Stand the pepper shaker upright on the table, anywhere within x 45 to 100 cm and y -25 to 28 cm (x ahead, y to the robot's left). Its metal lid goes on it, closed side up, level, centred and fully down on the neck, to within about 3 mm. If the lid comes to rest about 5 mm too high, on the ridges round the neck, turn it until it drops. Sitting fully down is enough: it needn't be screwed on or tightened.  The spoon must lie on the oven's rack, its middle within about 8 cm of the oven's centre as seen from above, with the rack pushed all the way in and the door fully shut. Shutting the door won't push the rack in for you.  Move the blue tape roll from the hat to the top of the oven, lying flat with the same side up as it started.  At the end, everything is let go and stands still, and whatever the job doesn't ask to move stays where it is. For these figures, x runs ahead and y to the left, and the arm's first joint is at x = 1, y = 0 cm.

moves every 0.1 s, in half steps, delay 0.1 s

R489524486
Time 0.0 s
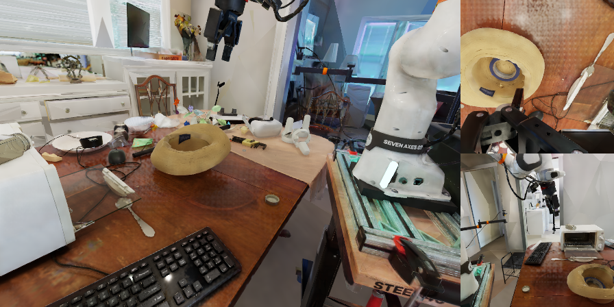C524 R491506405482598506464499407088e616407385

R478548471
R476550468
R466564460501504502500
R462570458502504503500
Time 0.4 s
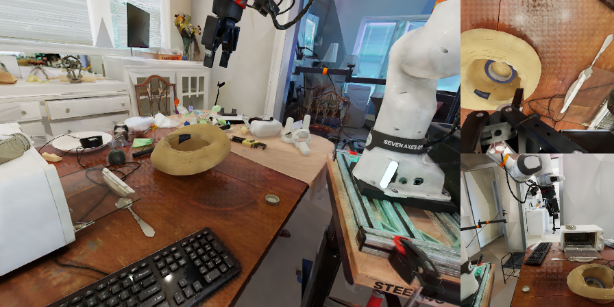C524 R489511401482598506464499407088e613406385

R458576455503506505500
R467558466504504502500
R466558467505506504500
R462560465506508506500
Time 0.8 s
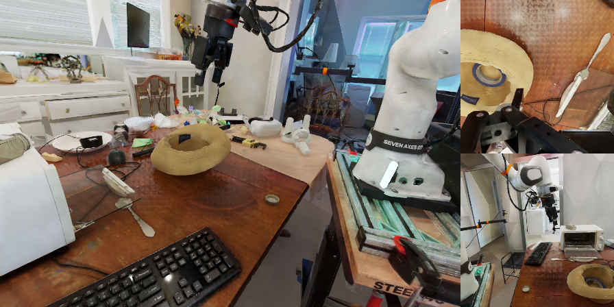C524 R486520396481598507463499407088e606407386

R456568459505510509500
R466556467503506505500
R466560467504508507493
R461562468505510509493
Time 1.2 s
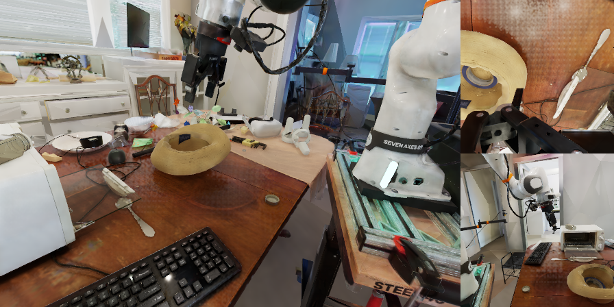C524 R481529389479597510460501408087e597408388

R454570460506512510500
R461554468503510508500
R455558465501510509500
R447560464504512510500
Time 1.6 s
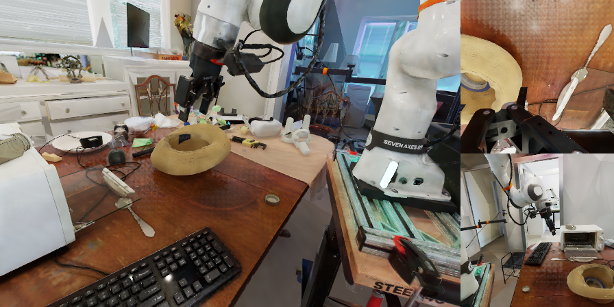C524 R478538384475596515456502410081e588410390

R442568456506514513500
R452556461504512510500
R450560461502512511493
R446564463506514513493
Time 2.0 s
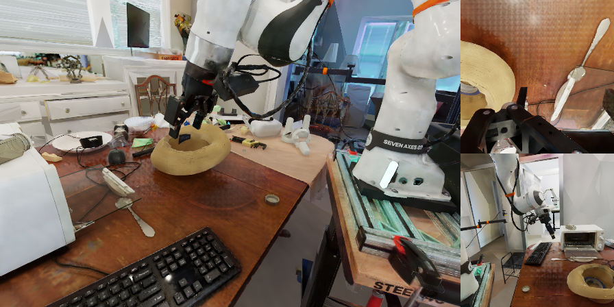C524 R474547379472594519451503413080e578413391

R441570459508516516495
R451556467505512511500
R448562466507514512495
R443562469510516513495
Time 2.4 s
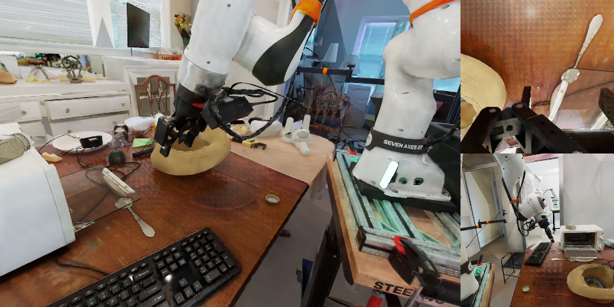C524 R470556373468592522446501416074e569419390

R440570464512518516495
R450556472510514513500
R448560469511514514500
R445560473512514516500
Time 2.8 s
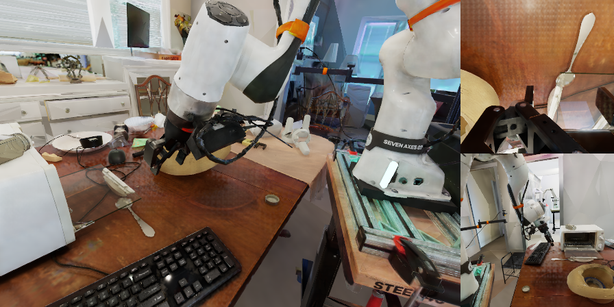C524 R466565367465589528440501420069e560425386

R445558473512516516500
R448556473511514514500
R456538482509510511500
R459530488509508511493
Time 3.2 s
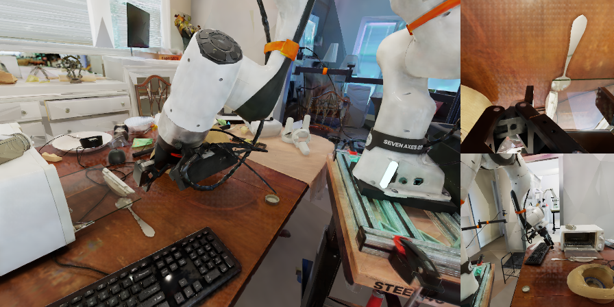C524 R462573363462586534435501424069e553431381

R461524491507508512493
R463522493506506510495
R467520492508506509500
R470518493508506509500
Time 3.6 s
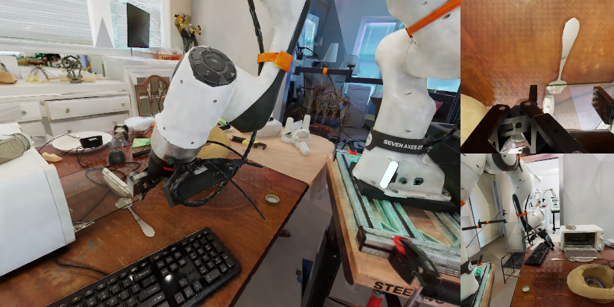C524 R459577360461584537433501426062e550436378

R470516493508504509500
R471516492507504507500
R471516495505504509500
R473512498505504509500
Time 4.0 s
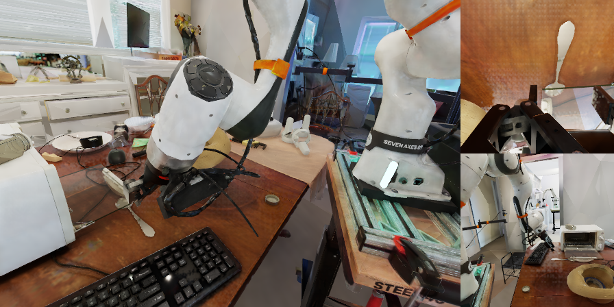C524 R458580359460583538431501427062e548438376

R477508500507504507500
R479502501506502506500
R479500501506502506500
R480498503504502507500
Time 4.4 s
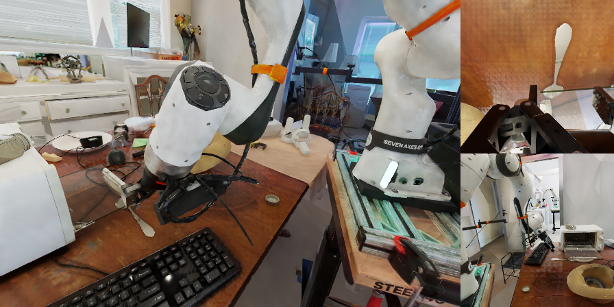C524 R457581358460583539430501428062e547440375

R482498504503502505500
R485498502
R491500501
R496500500
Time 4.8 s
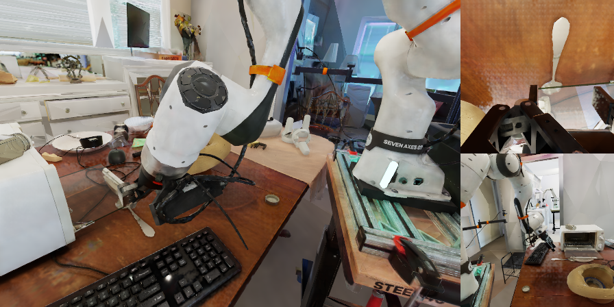C524 R455581358459582541430500429062e547441375

hold
hold
hold
hold
R494528506500500500490
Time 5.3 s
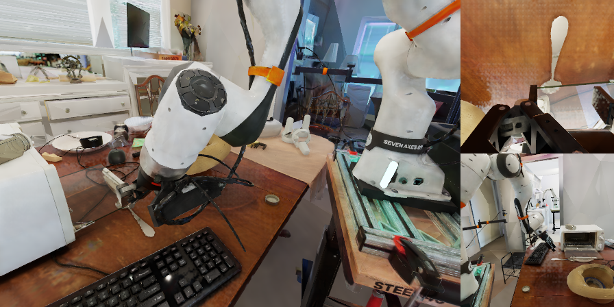C524 R455581358458581541430500429062e546441374

R487556513500498500490
R487554510500498500493
R485570509499498498488
R482570504497498499488
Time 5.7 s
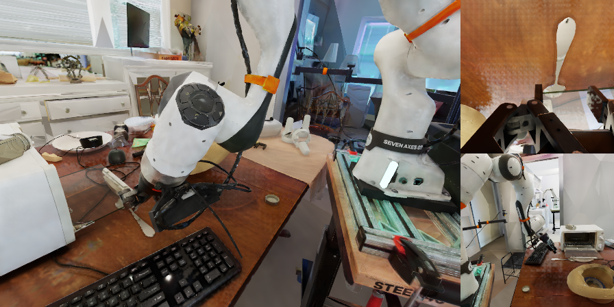C524 R454585361458580542430501429052e545444374

R478568502496498500488
R481558500496498500494
R482550497496498500490
R483542496494498499490
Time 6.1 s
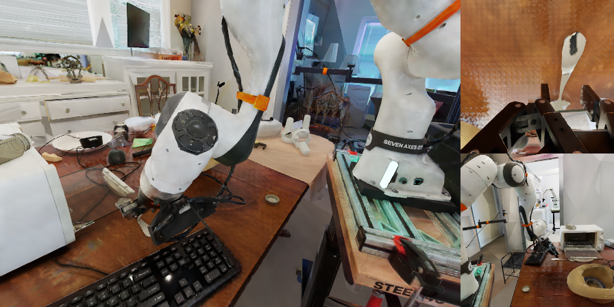C524 R452595363458580543430502429038e540452373

R485534495494498499493
R488530496
R490526495
R492524495
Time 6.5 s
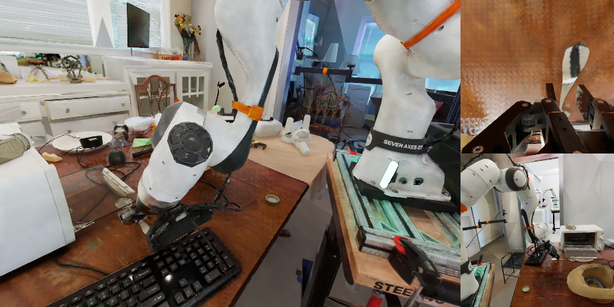C524 R451600364458580543430502429030e538456373

R492524495
R492524495
R494520494
R500500500500500500500
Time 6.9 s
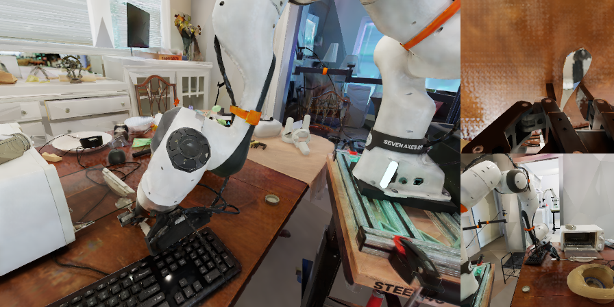C524 R450602364458580543430502429030e537458373

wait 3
R500502496497500499500
R499504491493500500500
R497504492493500500470
R499504494494498499470
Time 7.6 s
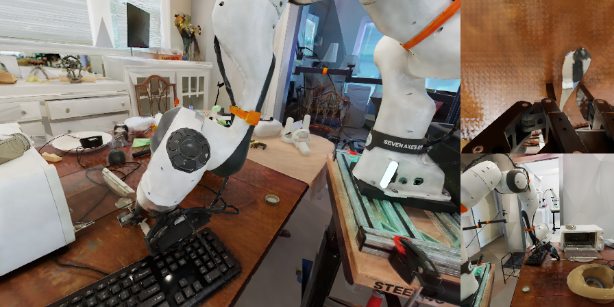C524 R450602364458580543430502429028e537458373

R499504494494498499474
R500504493494498499483
R499504494494498499483
R500504496494498499483
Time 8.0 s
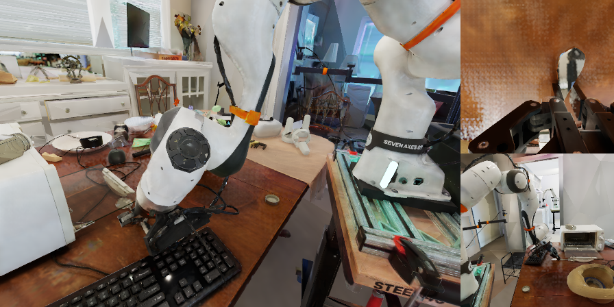C524 R449602364458580543430501429017e537458373

R501504497
R502504499
R502504499
R504504500
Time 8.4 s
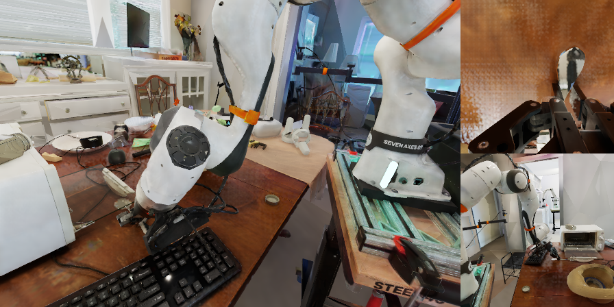C524 R449602364457581541430500428017e537458373

R504504500
R504504500
R504504500
R504504500
R504504500
R524500492
R541496486
R566494489
R591490491
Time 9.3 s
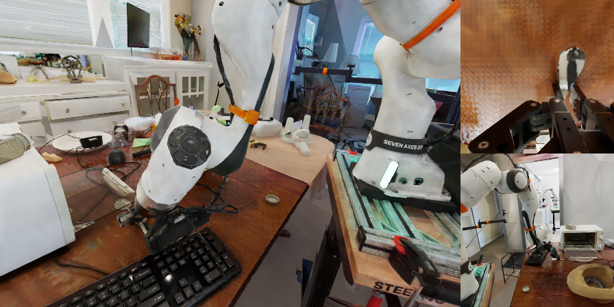C524 R449602363457581541431500428017e538457373

R611490509
R623488525
R601488529
R595462540502504496490
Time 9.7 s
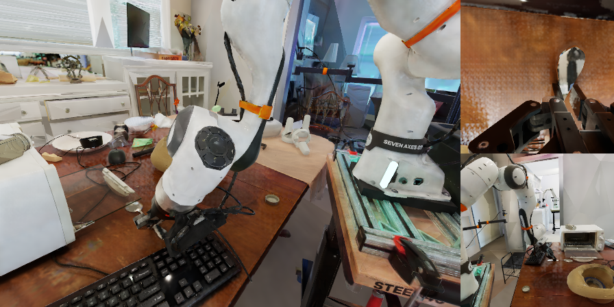C524 R458602362456581539432498427017e539454373

R500500500500500500490
R500500500
R486500497
R490500499
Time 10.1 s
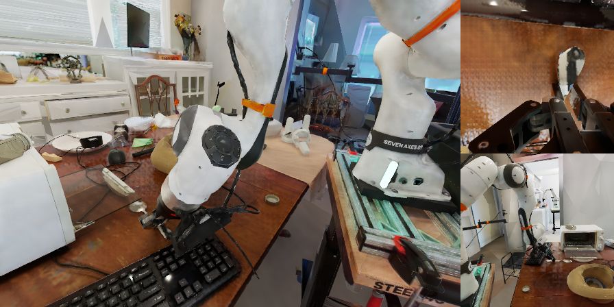C524 R460602362456581538432498427017e540452373

R493500500
R494500501
R494500501
hold
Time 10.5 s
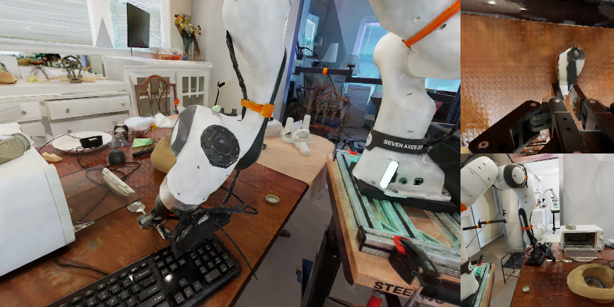C524 R460602362456581538432498427017e540453373

hold
hold
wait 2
R502492503
R502486503
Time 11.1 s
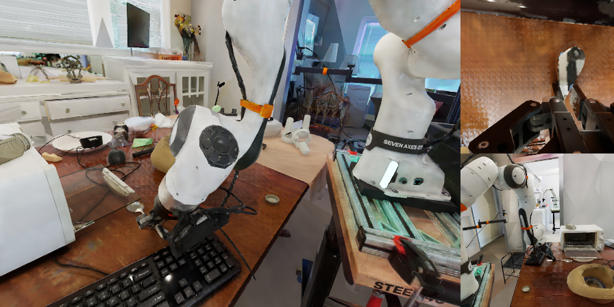C524 R459602362456581538432498426017e540453373

R506478506
R508472509
R519470519
R530470529
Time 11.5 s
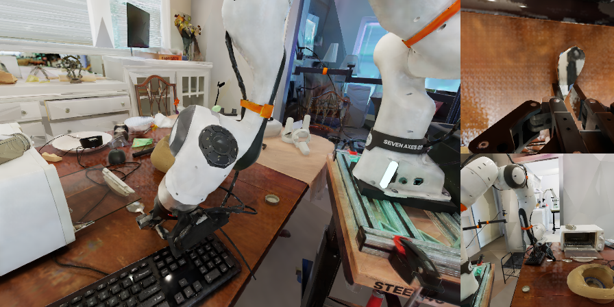C524 R459602362456581538432498426017e540453373

R539470537
R547468542
R552464543
R555458543
